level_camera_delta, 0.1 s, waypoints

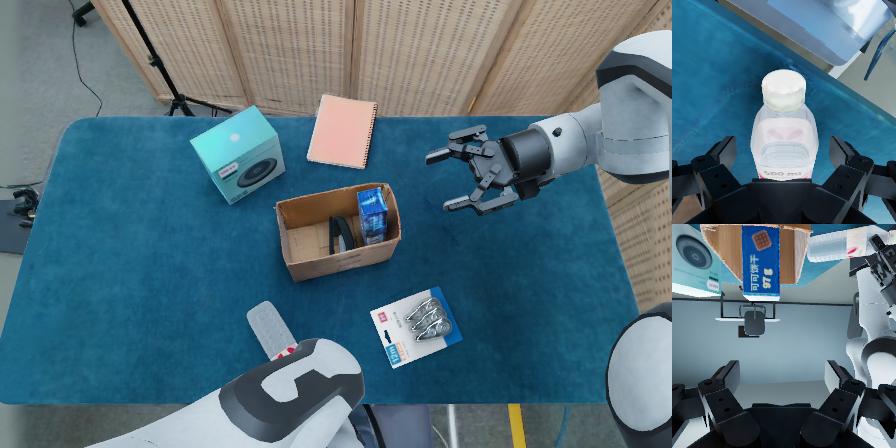R 165 533 294, -95 20 -23, 23 1 -97, 77. L -70 781 7, -28 86 44, -84 1 -55, 83. Camera 830, 0 92 38, 100 0 0

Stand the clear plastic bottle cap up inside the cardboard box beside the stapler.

R500501500500501500499 L499516499497498500499
